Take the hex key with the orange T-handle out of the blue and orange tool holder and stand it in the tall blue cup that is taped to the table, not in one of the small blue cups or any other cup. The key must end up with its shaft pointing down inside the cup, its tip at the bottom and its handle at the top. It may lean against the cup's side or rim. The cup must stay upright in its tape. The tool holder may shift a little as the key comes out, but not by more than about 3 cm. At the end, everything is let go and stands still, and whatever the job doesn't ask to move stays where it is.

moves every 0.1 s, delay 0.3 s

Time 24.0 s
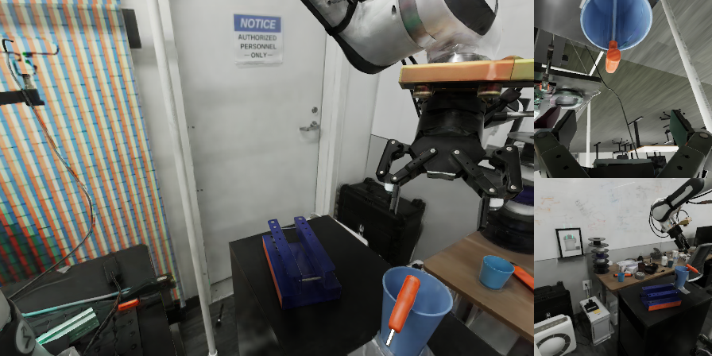C524 R550549317468574441583492444090e467457318

R499497499
R500498499
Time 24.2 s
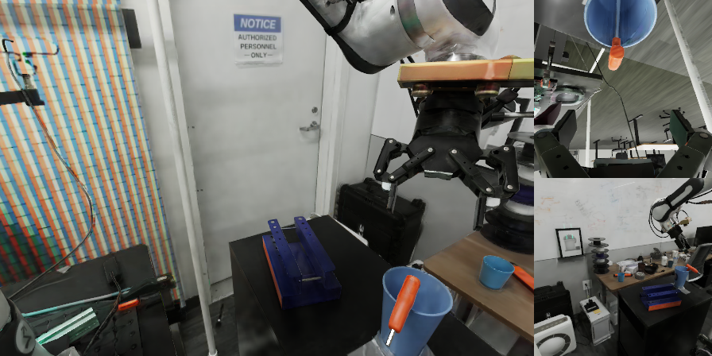C524 R548549317467573441583493445090e467457318

R501498499
R501498500
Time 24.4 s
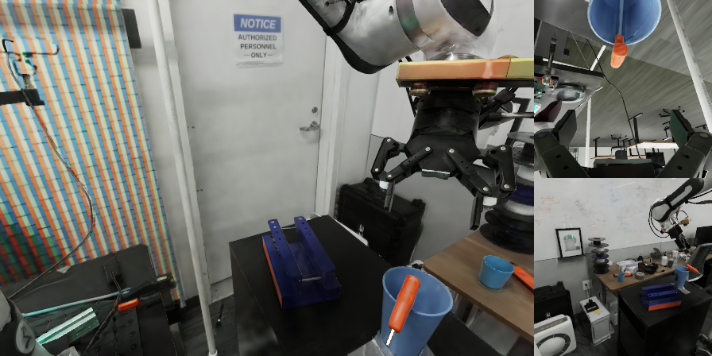C524 R548549317466573440583494445090e467457319

R501498500
hold
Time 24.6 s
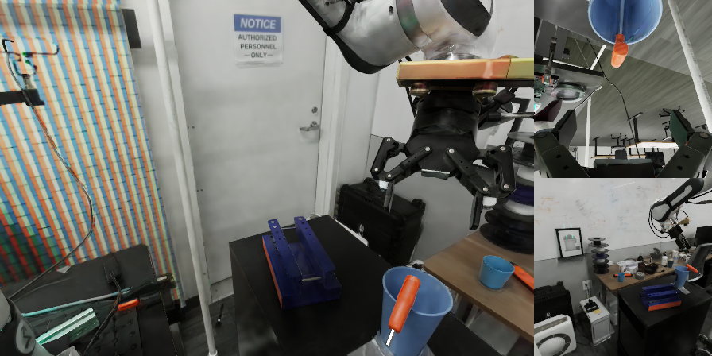C524 R548549317466572440583494445090e467457319

hold
hold
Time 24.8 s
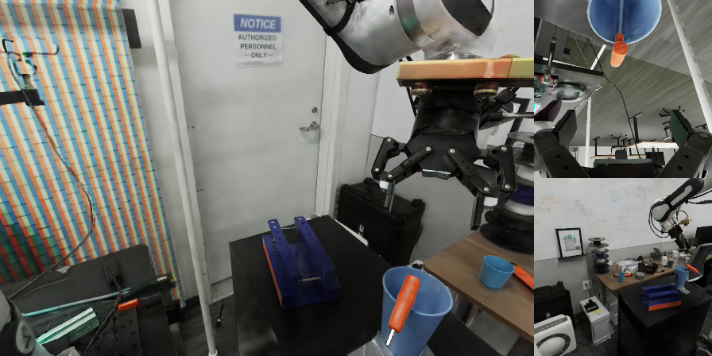C524 R548549317466572440583494445090e467457319

hold
hold
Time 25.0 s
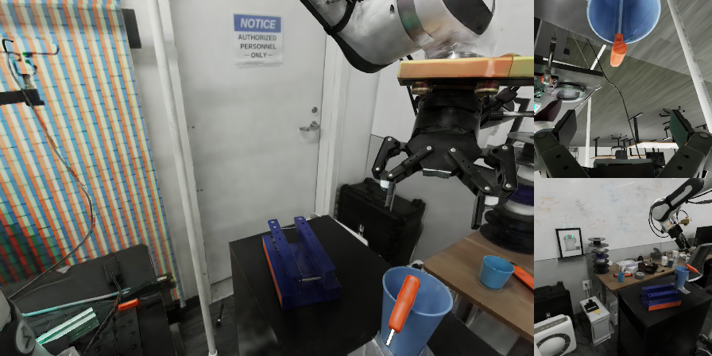C524 R548548317466573440583494445090e467457319

hold
hold
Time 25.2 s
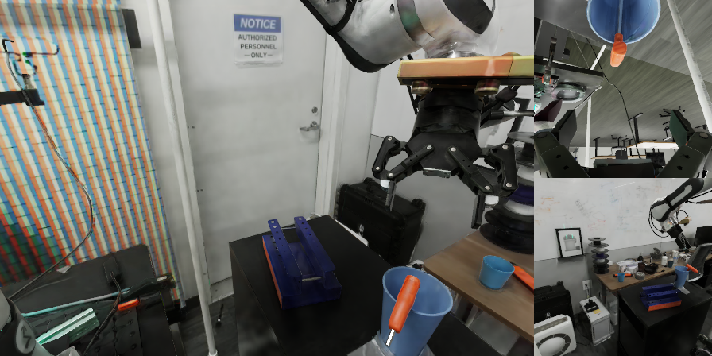C524 R548548317466573440583494445090e467457319

hold
hold
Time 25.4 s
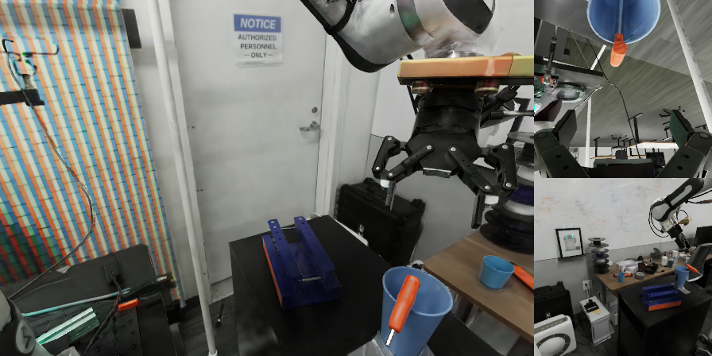C524 R548548317466573440583494445090e467457319

hold
hold
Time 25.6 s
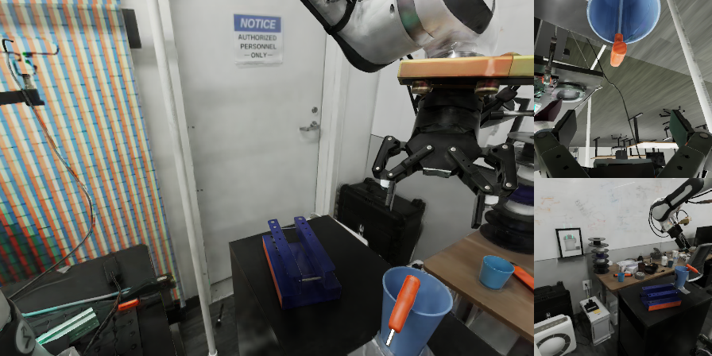C524 R548548317466573440583494445090e467457319

hold
hold
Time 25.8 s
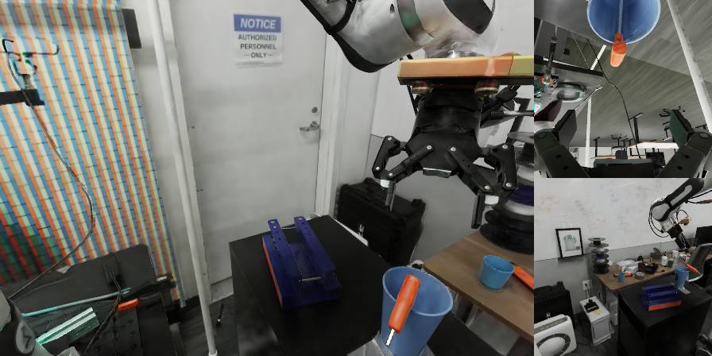C524 R548548317466573440583494445090e467457319

hold
hold
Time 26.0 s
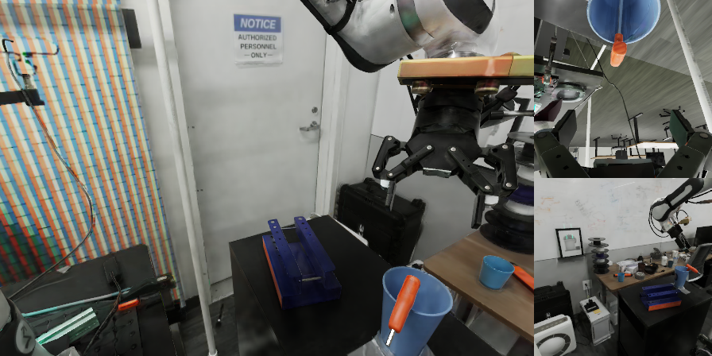C524 R548548317466573440583494445090e467457319

done
